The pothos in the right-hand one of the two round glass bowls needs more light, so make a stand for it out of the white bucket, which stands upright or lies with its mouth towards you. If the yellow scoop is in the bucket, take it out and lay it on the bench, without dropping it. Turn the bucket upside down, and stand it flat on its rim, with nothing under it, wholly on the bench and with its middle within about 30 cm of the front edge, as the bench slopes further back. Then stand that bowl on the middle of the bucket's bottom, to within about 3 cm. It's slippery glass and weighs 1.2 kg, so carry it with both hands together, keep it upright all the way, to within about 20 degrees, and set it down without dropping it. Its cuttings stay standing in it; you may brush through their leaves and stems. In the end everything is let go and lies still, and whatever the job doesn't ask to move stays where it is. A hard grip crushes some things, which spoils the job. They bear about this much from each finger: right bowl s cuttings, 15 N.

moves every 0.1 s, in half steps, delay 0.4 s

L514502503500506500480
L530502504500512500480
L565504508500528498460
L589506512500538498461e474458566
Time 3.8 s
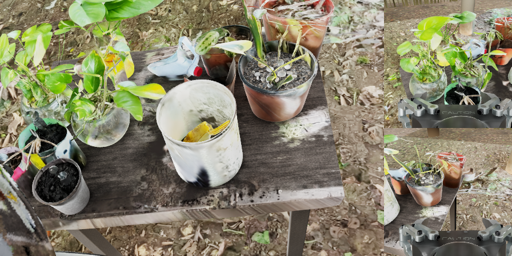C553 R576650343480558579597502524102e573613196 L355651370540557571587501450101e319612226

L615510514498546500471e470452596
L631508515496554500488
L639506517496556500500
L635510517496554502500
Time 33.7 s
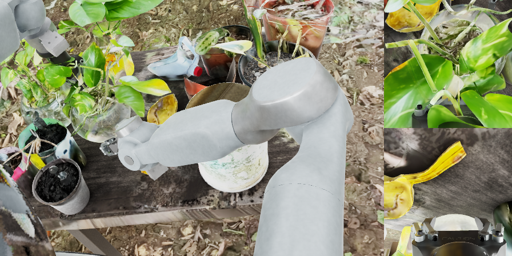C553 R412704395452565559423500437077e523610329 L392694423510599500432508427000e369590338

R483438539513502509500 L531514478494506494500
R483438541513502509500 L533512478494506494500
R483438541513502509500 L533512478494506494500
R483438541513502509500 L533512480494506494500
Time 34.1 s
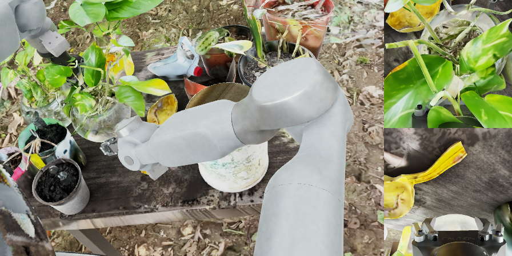C553 R412704396452565559422500437077e523610329 L393693423510599501432508427000e369590338

R483438541513504507500 L533512480496506494500
R483438541513504507500 L533512480496506496500
R483438541513502509500 L533512478494506496500
R481440539511502509500 L530512476494506496500
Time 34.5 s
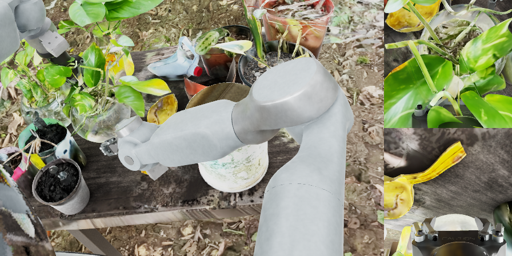C553 R412704395452565559423500437077e523610329 L392694423511599501432508427000e369590338

R483440541513502509500 L533512478494506496500
R485438541513502509500 L535512480496506494500
R485438541513502509500 L533512480496506494500
R483438541513502509500 L533512480494506494500
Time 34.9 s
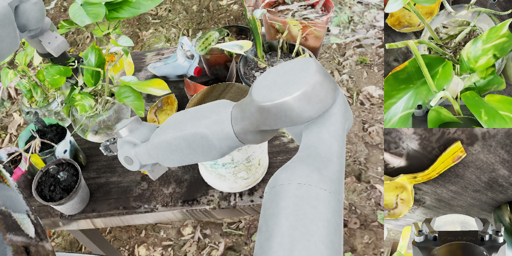C553 R412704395452565559423500437077e523610329 L392694423510599501432508427000e369590338

R483438541513502507500 L531512478494506496500
R483438541513504507500 L533512480496506496500
R483438541513504507500 L533512480496506496500
R483440539513502509500 L531512478494506496500
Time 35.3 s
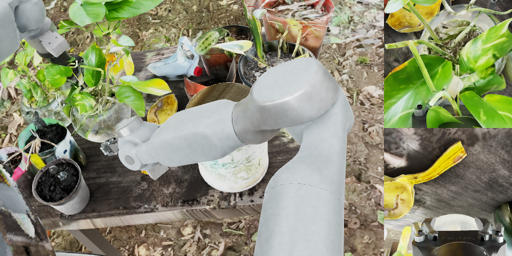C553 R412704395452565559423500437077e523610329 L393694423511599501432508427000e369590338

R481440539513502509500 L530512476494506496500
R483438539513502509500 L531512478494506494500
R483438541513502509500 L533512478494506494500
R483440541513502509500 L533512478494506494500
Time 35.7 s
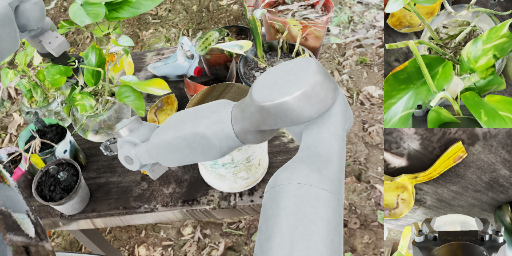C553 R412704396452565559422501437077e523610329 L393693423511599501432508427000e369590338

R483440541513502509500 L533514480496506496500
R485438541513504509500 L533512480496506494500
R485438541513504509500 L533512478494506494500
R483440539513502509500 L533512478494506494500
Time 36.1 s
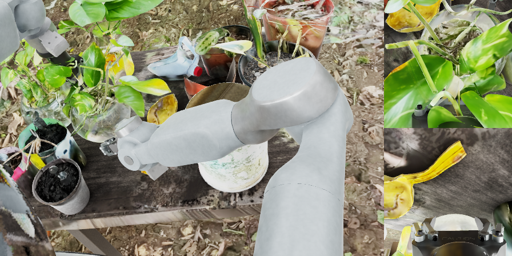C553 R412704395452565559423500437077e523610329 L392693423510599501432508427000e369590338

R483440541513502509500 L533512478494506496500
R483440541513502509500 L533512478494506496500
R483440541513502509500 L533512480494506496500
R485440541513504507500 L533512480496506494500
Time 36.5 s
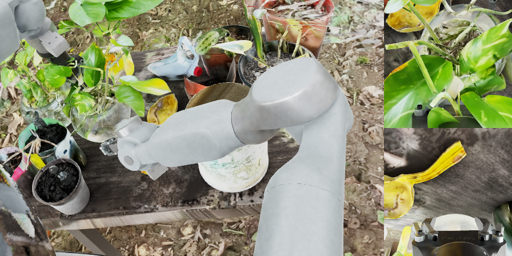C553 R412704395452565559422500437077e523610329 L393694423511599501432508427000e369590338

R485440543513504507500 L535512480496506494500
R483440541513502509500 L533512478494506494500
R483440539511502509500 L530514476494506496500
R485440541513502509500 L533514478494506496500
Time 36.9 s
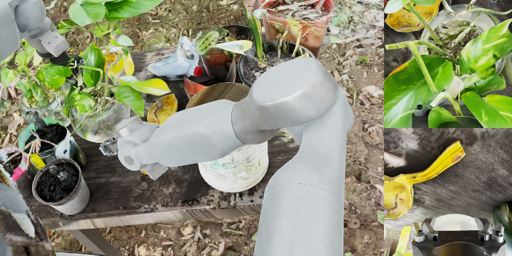C553 R412704395452565559423500437077e523610329 L392693423510599501432508427000e369590338

R485440541513502509500 L535512480496506496500
R485440541513504507500 L535512480496506496500
R485440541513504507500 L535512478494506494500
R483440539513502509500 L531512478494506494500
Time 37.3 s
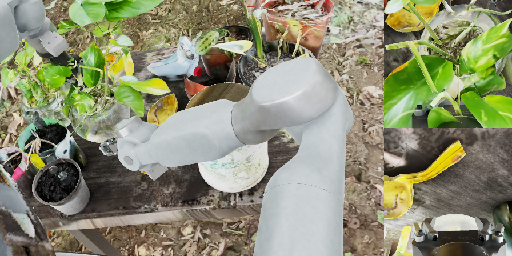C553 R412704395452565559423500437077e523610329 L392694423511599501432508427000e369590338

R483440539511502509500 L531514478494506494500
R483440541513502509500 L533514478494506496500
R483440541513502509500 L533512478494506496500
R485440541513502509500 L533512480494506494500
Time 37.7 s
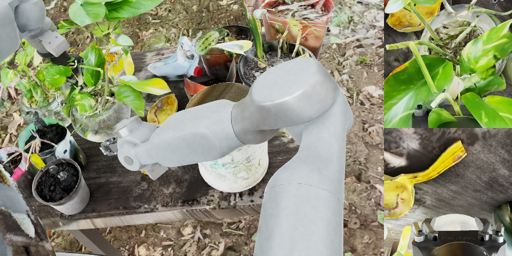C553 R412704396452565559422501437077e523610329 L393693423511599501432508427000e369590338

R485440541513504507500 L535512480496506494500
R485440543513504507500 L535512480496506494500
R483440541513502509500 L533512478494506496500
R481440539511502509500 L530512476494506496500
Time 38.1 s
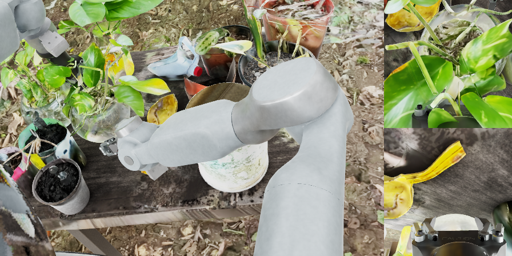C553 R412704395452565559423500437077e523610329 L392694423510599501432508427000e369590338

R485440541513502509500 L533512478494506496500
R485440541513504509500 L535512480496506494500
R485440541513504507500 L535512480496506494500
R485440541513502507500 L533512478494506496500
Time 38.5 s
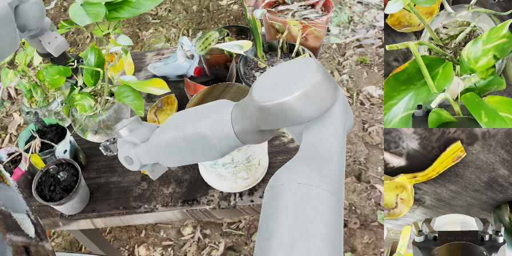C553 R412704395452565559423500437077e523610329 L392693423510599501432508427000e369590338

R483440539511502509500 L530514476494506496500
R483440539511502509500 L531514478494506496500
R485440541513504509500 L533514478494506494500
R485440541513504509500 L533514478494506494500
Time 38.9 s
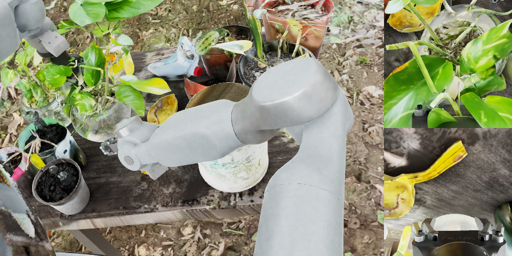C553 R412704396452565559422501437077e523610329 L393693424511599501432508427000e369590338

R483440541513502507500 L533512478494506496500
R483440541513502509500 L533512478494506496500
R483440541513502509500 L533512478494506496500
R485440541513504507500 L535512480496506496500
